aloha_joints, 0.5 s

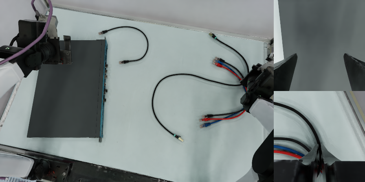R joints -15 126 73 22 5 3, 543 -460 34, 81 -30 -50, -35 -94 0, 7. L joints -1 98 75 -29 -12 -4, 426 339 140, 60 20 -77, 19 -98 -11, 88. Camera 155 -39 752, 29 7 -95, 20 -98 -1
[-0.011, 1.716, 1.313, -0.506, -0.217, -0.076, 1.00, -0.255, 2.199, 1.281, 0.391, 0.082, 0.054, 0.07]

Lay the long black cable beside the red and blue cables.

[-0.011, 1.721, 1.313, -0.512, -0.223, -0.078, 1.00, -0.255, 2.199, 1.281, 0.391, 0.082, 0.051, 0.00]
